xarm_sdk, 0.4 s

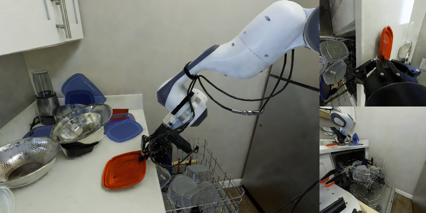R 445 426 38, -5 69 -72, 0 72 69, 10. Camera -110 514 515, 88 -25 -40, -27 -96 1
arm.set_servo_cartesian([444.7, 425.5, 38.4, 136.0, -2.3, -178.0])
arm.set_gripper_position(93)

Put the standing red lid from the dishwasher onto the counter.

arm.set_servo_cartesian([444.5, 425.5, 38.3, 136.1, -2.3, -178.0])
arm.set_gripper_position(241)
